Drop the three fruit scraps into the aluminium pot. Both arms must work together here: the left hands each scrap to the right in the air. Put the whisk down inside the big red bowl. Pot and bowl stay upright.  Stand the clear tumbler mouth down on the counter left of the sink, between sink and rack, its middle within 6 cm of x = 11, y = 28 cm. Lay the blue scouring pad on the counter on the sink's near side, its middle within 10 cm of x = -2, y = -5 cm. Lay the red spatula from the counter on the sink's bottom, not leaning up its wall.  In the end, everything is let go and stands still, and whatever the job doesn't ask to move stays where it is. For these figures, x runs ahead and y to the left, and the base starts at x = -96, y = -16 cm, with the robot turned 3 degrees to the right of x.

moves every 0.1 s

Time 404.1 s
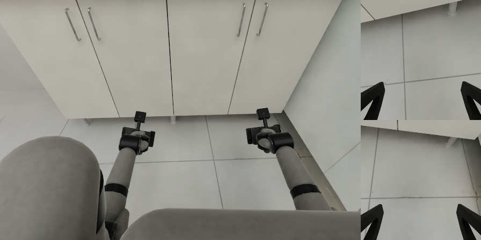C545 R585657382515566573598480498086e573604265 L449661383491568572598519495089e455604267

R499490501 L499490501
R500481501 L496479502
R498462503501500501500 L496461504500499499500
R499453502 L494450504
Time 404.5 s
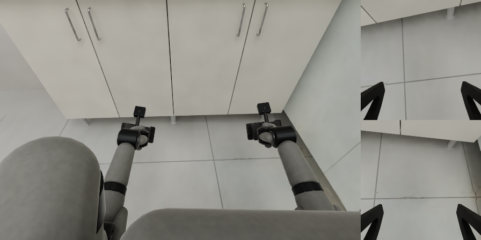C545 R583648382513567573598482499086e573604265 L450651383492569572598517495089e454604267

R498444504500500501500 L491441507501499499500
R500443505e499496510 L491441506
R500441506501501501500e498495514 L492441506500500499500
R497441506 L493441506500500498500
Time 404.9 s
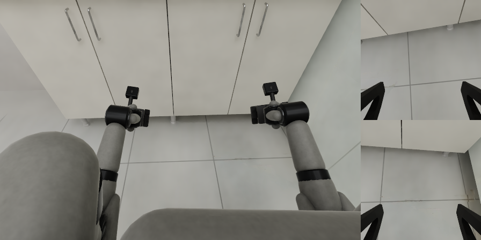C545 R582626383513568572599483499086e574602269 L448629385493569572599515495089e450601270

R495442505501500502500 L493440506
R497440506 L494439506501500499500
R497440506501500502500 L495440506501500498500
R496440506 L494439506
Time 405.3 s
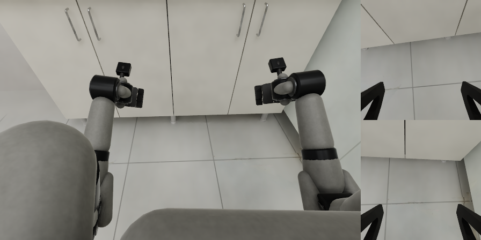C545 R580606385512569572599485499086e575597277 L446609387494569572599513496089e447596277

R496439506501500502500 L494438506500500499500
R495439506501500503500 L495437506500500498500
R495439506 L494436506
R501441507503499500500 L494438506
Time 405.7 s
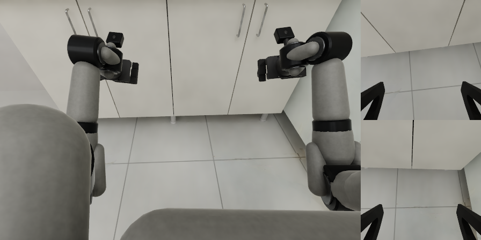C546 R576581386508567574599489499086e577586286 L447584389499569572599509493089e444584287

R504461502499502500500 L490461502
R502460503501500501500 L489456502500498500500
R500475499497502501500 L493471501
R501464502500500501500 L493457503
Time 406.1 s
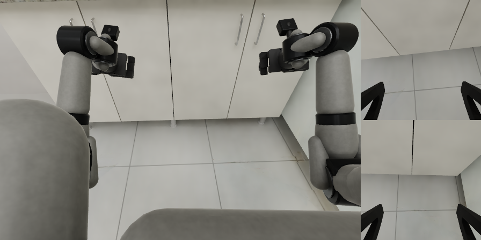C546 R576578388507566575599489500086e579584288 L444581389497569572599509495089e441581288

R501473501499501501500 L496469502
R501484499497502500500 L496480501
R501473501499501500500 L495469501500499499500
R500478499497501501500 L496475500
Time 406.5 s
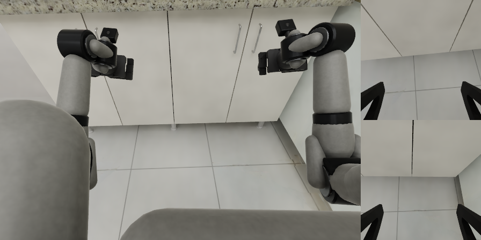C545 R577576393508566574599490498086e577582294 L444580397498569572599509495089e441579295

R500465502500500501500 L497456503
R500473500497502501500 L498468502
R500462503500500501500 L496456503500500499500
R500472500497502501500 L497469501
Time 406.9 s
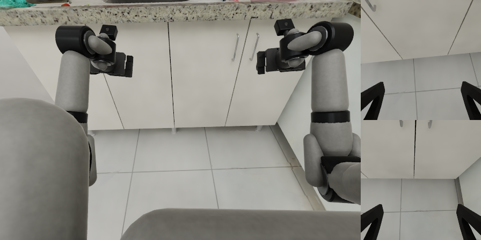C546 R572578388506567574600492500086e574584289 L440581390498569572600508495089e438580288

R499461503501500501500 L495457503500499499500e504463507
R500471500497502501500 L496469501e504469502
R500462503500499501500 L496456503
R500473501498501501500 L498469502
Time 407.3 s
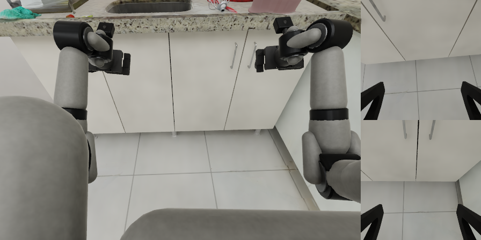C545 R574576390505566575600493500086e575582291 L441578393497569572600508496089e441578291

R501482499497502500500 L499479502
R501472501499501501500 L498470501500500498500
R500478499497502501500 L498474500
R499465502500500501500 L498455504
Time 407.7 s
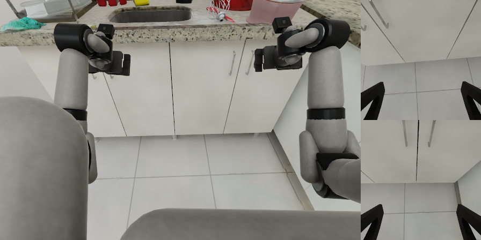C546 R577578394504567574600494500086e579584294 L445582395498569572600507497089e446580292

R500473500497502501500 L497467502
R500464503500500501500 L496456503500500498500
R500473500497502501500 L497469501
R499461503500499501500 L495457503
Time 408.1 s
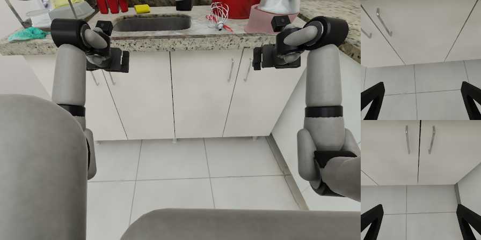C546 R573577391504567574600495499086e574583292 L442579394500569572600505496089e442577291

R500471500497502501500 L497469501
R500461503501500501500 L496457503500499499500
R501472501499501501500 L497469501
R501484498496502500500 L498479501
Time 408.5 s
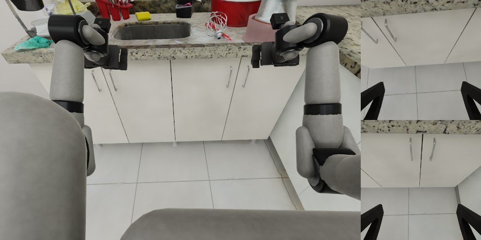C546 R575579389503567575600496500086e577585290 L444581391499569572600505497089e445579289

R501473501498501500500 L497469501500500499500
R501477499497502501500 L497474501
R499465502500500501500 L497454504501500499500
R500473500497501501500 L497467502
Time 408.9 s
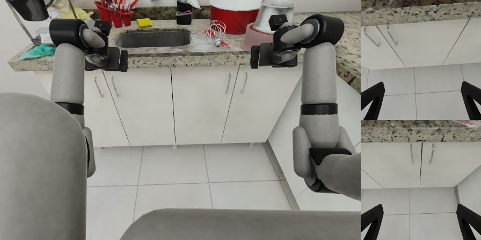C546 R571576392503567574600497499086e571581293 L440578395500569572600503496089e441576291

R500464503500500501500 L496456503500500498500
R500473500497502501500 L496469501
R498461503501500501500 L495456502
R500472500497502501500 L496468501
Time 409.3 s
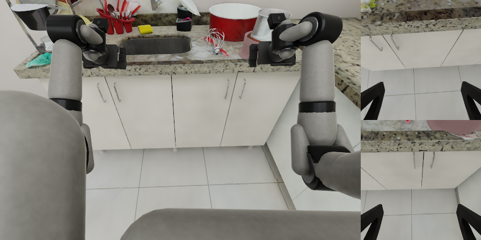C546 R570574396502567574600498499086e572579296 L440575399501569572600502496089e442572295

R500463503500500501500 L496458503
R500474499496501501500 L496471501
R501463502500500501500 L496460502500500498500
R501473499497502501500 L497470501
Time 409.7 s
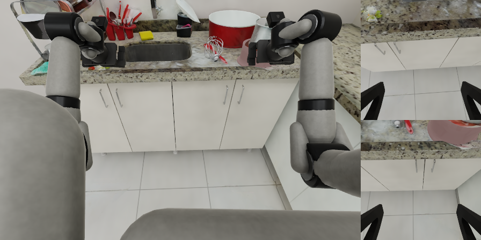C546 R571574391500567574600499500086e573579292 L441576394502569572600501497089e444572289

R500474500497502501500 L496470502
R500475500497502501500 L496470501
R502483499497502500500 L497479501
R503492498497501500500 L498487501
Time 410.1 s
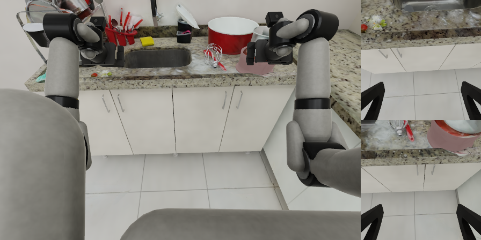C546 R565576393501568574600500498086e566581294 L435578397502569573600500497089e438574292

R503499498e502498499 L498496499
R503505498e502505499
R503506498e502507500
R503506499e502508500
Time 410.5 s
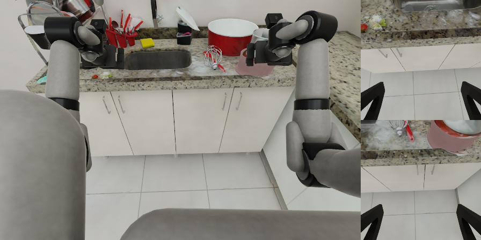C546 R569577394501568573600500499086e570581295 L439580396502569572600500497089e442575291

R503506499e502508500
R503504499e502507500
R502502499e502507500
Re501507501
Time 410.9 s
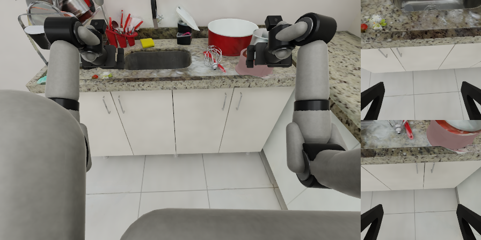C546 R570579394501569572600500499086e571581295 L439580396502569572600500497089e442575291

Re501506501
Re501506501
Re501506501
B505501500
B510502500
B514503500
B518503501
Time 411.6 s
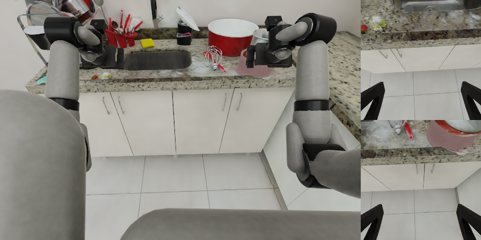C546 R570579394501569572600500499086e571581295 L438580397502569572600500497089e442575292

B519504501
B519504500
B519504500
B519505501
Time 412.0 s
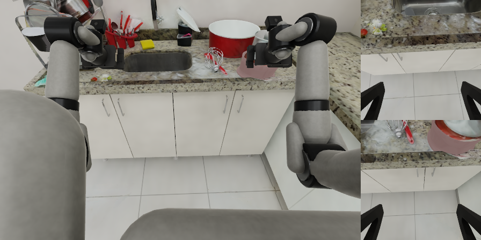C546 R572577398501569572600500499086e573579299 L441578401502569572600500497089e444572296

B519505501
B519505501
B519504501
B519504501
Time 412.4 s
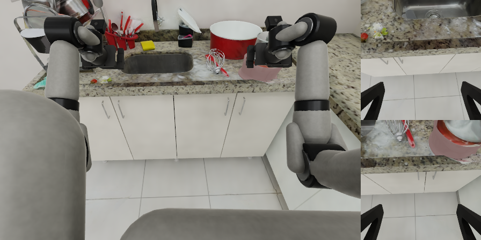C546 R569579395501569572600500498086e570582296 L438580398503569572600500497089e441575293

B519504500
B519505501
B519505501
B519505501
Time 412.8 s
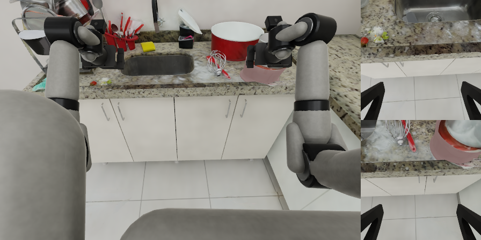C546 R567581394501569572600500498086e567584294 L436582397502569572600500497089e439577291

B518504501
B518504501
B518504500
B519504500
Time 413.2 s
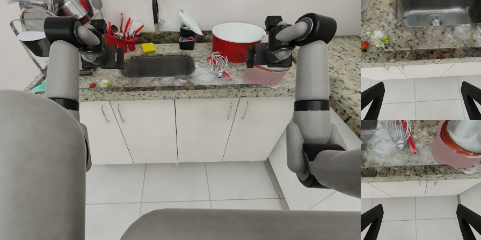C546 R567579394501569572600500498086e568582295 L436580398502569572600500497089e439575292

B519505501
B519505501
B519505501
B519505501
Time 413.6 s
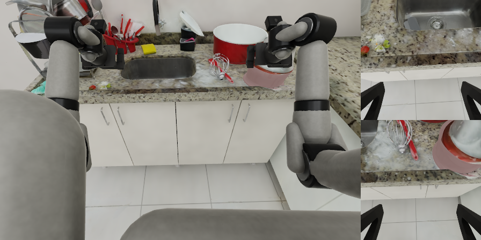C546 R568580397502569572600500498086e567582297 L437581401503569572600500496089e439576295

B519504501
B519504501
B519504500
B519504500
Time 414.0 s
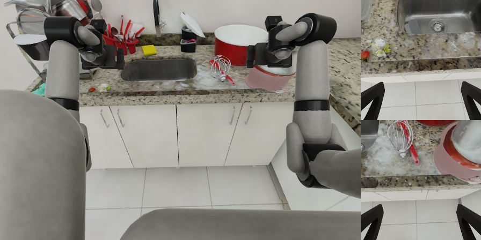C546 R569580396502569572600500497086e568583296 L438581400503569572600500496089e440576295

B519505501
B519505501
B519505501
B519504501
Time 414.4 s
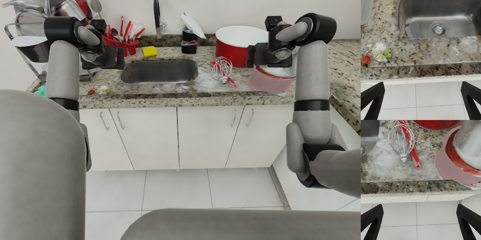C546 R564578397501569572600500498086e565580297 L433579400502569572600500497089e436573294

B519504500
B519504500
B519505501
B519505501
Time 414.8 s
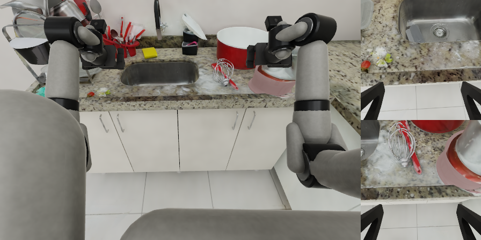C546 R570580393501569572600500498086e570582294 L439581397503569572600500497089e442575291

B519505501
B519504501
B519504501
B518504501
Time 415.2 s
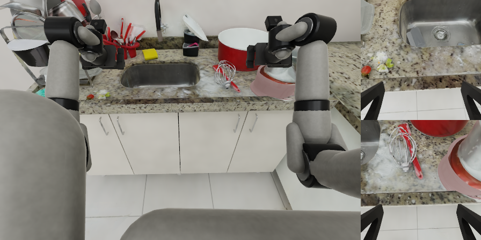C546 R565581398502569572600500497086e564583299 L434582403503569572600500496089e436576297

B518504501
B518505501
B519505500
B519505500
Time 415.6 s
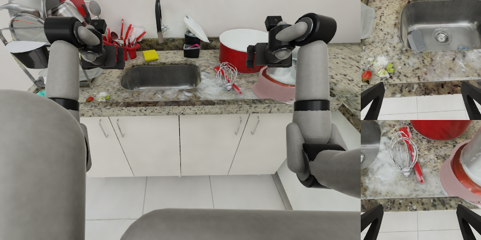C546 R566577394501569572600500499086e567580295 L435578397502569572600500497089e439573291

B519505501
B519504501
B519504501
B519504501
